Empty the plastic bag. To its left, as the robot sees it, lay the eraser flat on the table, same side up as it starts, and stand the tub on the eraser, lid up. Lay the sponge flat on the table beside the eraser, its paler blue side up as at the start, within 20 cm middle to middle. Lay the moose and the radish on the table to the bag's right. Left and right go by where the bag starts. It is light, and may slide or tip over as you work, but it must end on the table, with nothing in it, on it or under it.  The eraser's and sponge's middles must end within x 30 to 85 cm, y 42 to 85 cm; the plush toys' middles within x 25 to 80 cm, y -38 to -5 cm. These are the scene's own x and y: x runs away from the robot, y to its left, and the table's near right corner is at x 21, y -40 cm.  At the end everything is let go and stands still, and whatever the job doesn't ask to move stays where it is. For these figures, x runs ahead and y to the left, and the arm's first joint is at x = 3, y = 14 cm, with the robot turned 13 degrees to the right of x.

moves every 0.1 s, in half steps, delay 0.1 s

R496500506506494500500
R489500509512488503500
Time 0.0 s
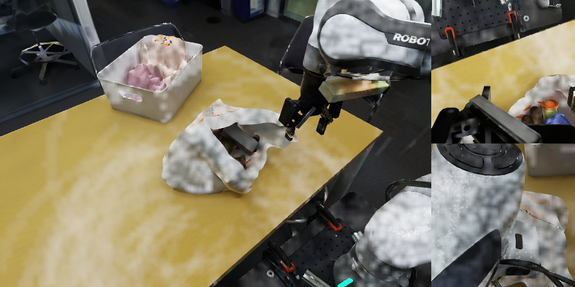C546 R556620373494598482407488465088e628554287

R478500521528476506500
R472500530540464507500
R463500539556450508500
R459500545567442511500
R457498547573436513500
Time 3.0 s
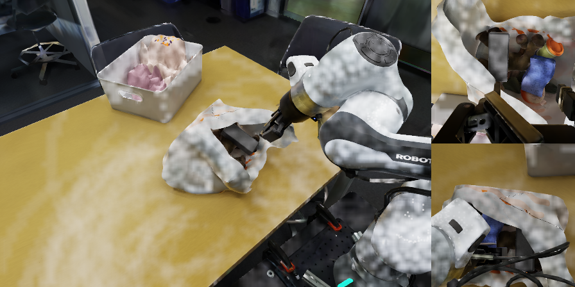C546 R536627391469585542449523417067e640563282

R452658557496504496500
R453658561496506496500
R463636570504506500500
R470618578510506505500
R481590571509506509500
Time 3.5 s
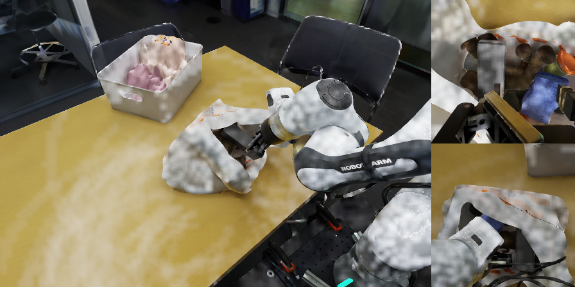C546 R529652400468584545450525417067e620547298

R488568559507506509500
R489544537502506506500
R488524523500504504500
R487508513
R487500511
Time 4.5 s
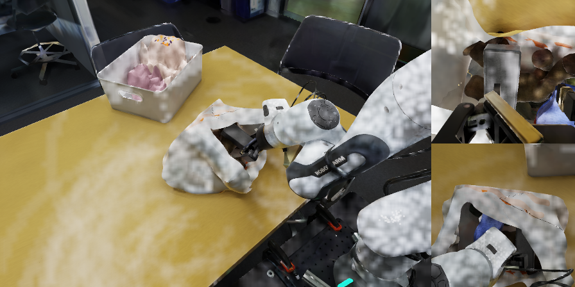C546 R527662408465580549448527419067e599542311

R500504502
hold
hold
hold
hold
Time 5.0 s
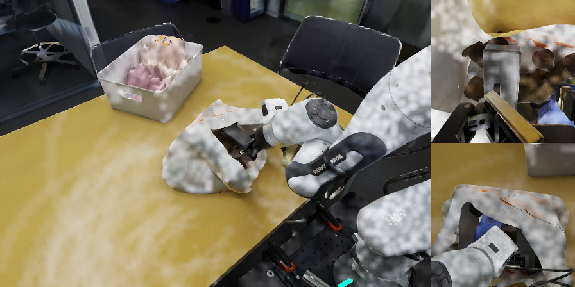C546 R527662409465580549447526419067e598542313

hold
R501504514502502502500
R502508528506502502500
R501514546508502507500
R498520560509502509500
R494526562509500509500
R490530561507500509500
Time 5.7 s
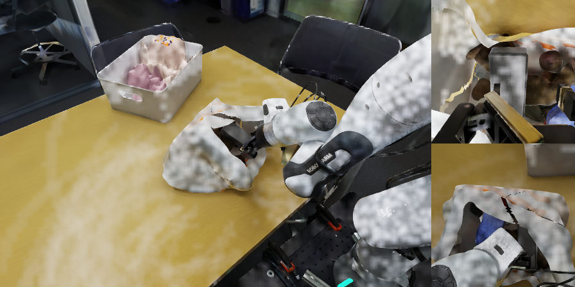C546 R528664414465577553445529421067e592542317

R484530551506498506500
R483528543504498504500
R483526537
R484524531
R490518523
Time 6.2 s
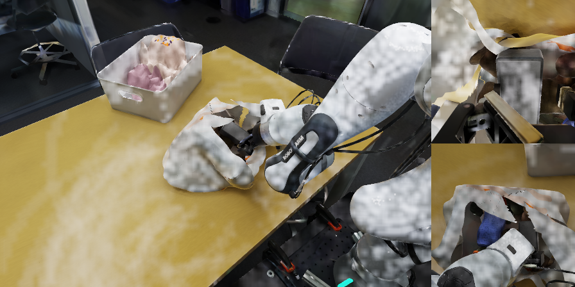C546 R525669422463575555444529422067e588543334

R495514514
R502512506
R506506504
R510502505
R510500505
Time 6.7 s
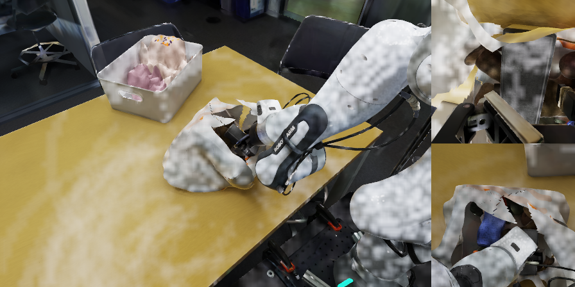C546 R523670424462575554444528422067e589544341

R508500505
R506500502
hold
hold
hold
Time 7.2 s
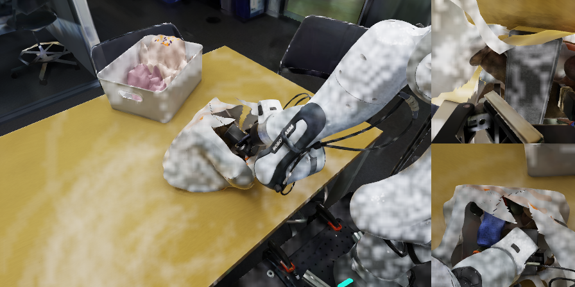C546 R524670424462575555445530422067e589544342

R502508502
R501516508
R498516506
R492512503
R490506501
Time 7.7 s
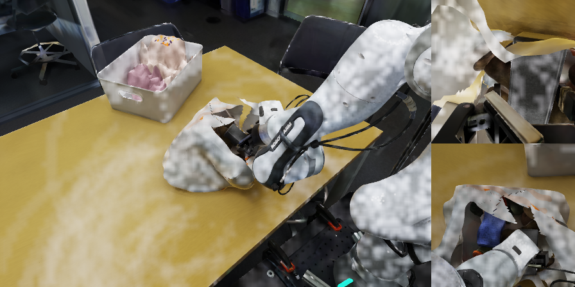C546 R526672425463575556445530422067e589545344

R492502501
R494500502
R494498500
R496498500
hold
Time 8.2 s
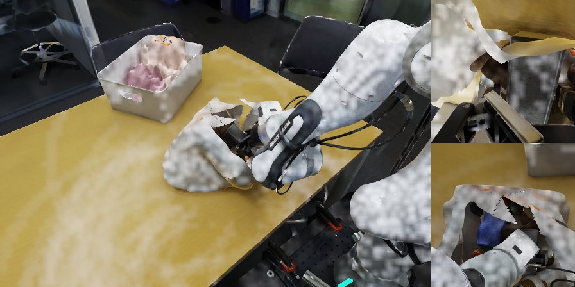C546 R525672425462574555445530422067e590545346

hold
hold
R500500500500500502460
R498500502500500502460
R498500500500500502460
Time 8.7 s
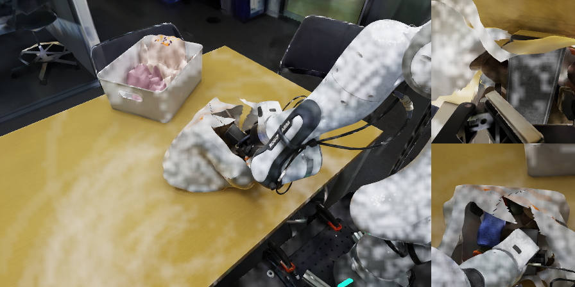C546 R525672425462574555445530422060e589545346

R498500500500500502460
R498500500500500502460
R498500500500500500460
R493490489498498496490
R489480479495496492490
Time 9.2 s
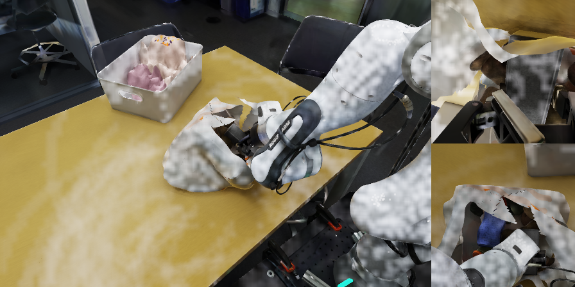C546 R525672425462574555445530422055e589545345

R485466463493494485490
R488452451491492479490
R496444442492492473490
R505436434492494471490
R512432419488492471490
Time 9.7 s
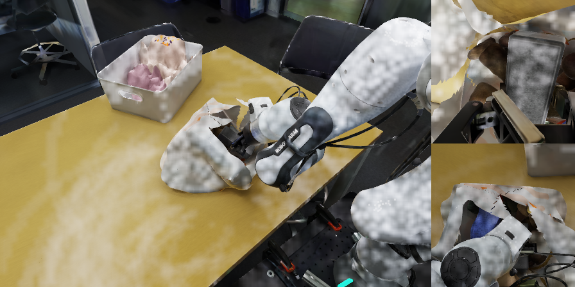C546 R519668418465581546454528416055e591543329

R513430403484488471490
R524430395482484473490
R532428392480480472490
R569432407482476473490
R602434421484472475490
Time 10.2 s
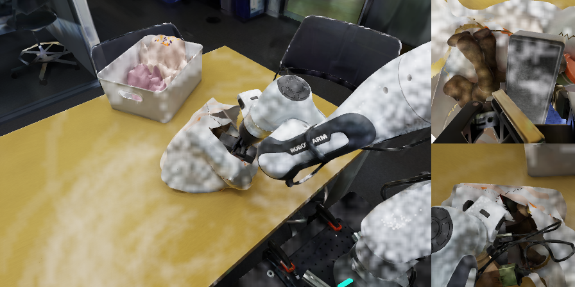C546 R520657401476591533468524408055e605543307

R629430433485468479490
R643430434487466481490
R626410427489462485490
R602392417491460489490
R572388421494462494490
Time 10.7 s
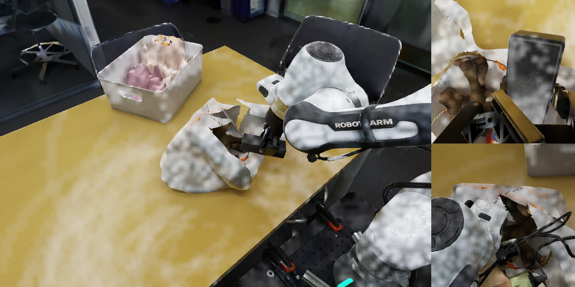C546 R540643392482596519490518402055e626551292

R551390430498466496490
R536416446500474496490
R527440460500480494490
R522468476498488494490
R517486485498492494490
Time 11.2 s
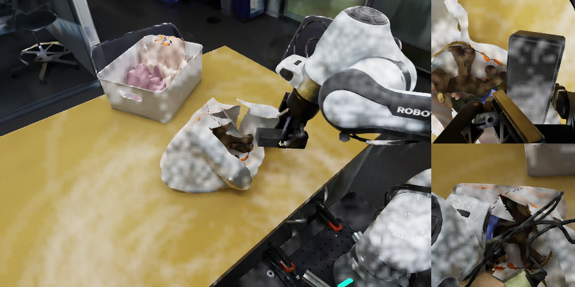C546 R544628383479596516505517402055e638561283

R517496491498496494490
R515498493498498494490
R515498493498498494490
R515498493498498494490
R512498495
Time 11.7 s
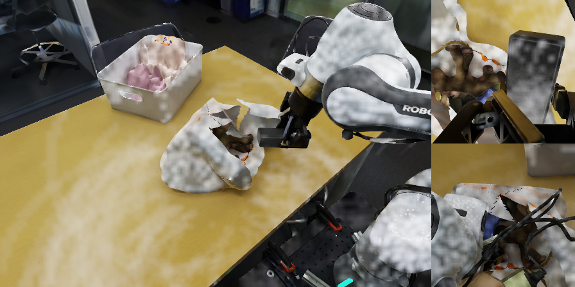C546 R545627382480597515507516402055e639562282

R508496499
R506498500
R504498500
hold
hold
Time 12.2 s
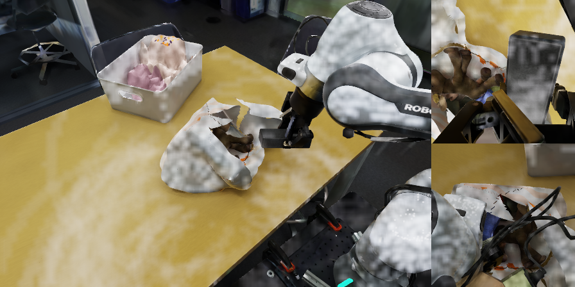C546 R546627382481597514508516402054e639562282

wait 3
R486502493
R471504484
R438504463498500498490
R406506445494502498490
R365508422492504497490
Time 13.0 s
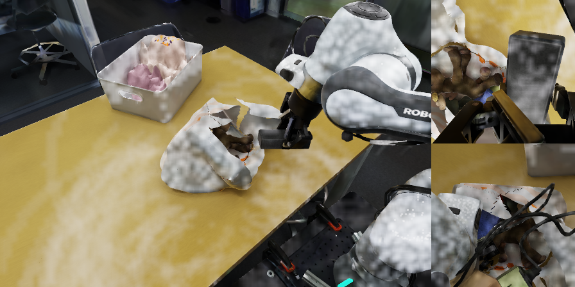C546 R544627380482597515509517402054e638561282

R336508410488504497490
R317510403486504495490
R305512400486506495490
R299516399484506495490
R297518397482506497490
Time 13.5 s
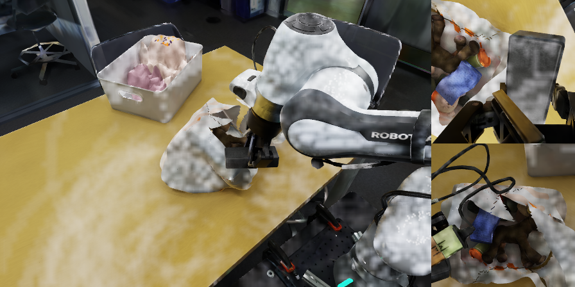C546 R520627363487598513509514401054e630553291

R297518395482506497490
R297518393480506497490
R295516391480506497490
R295516393482506497490
R299526397486506495490
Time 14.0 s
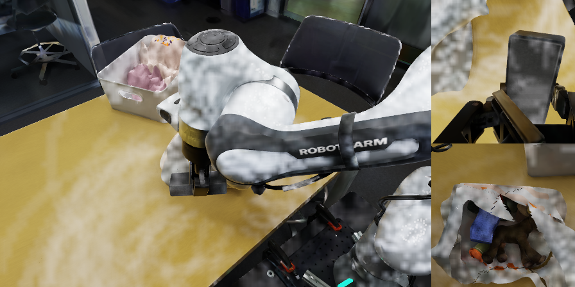C546 R489629345490599507508508401054e609544305

R301536399488508495490
R322578409502508500490
R341616418512510505490
R373656431523510510490
R398684435529508514490
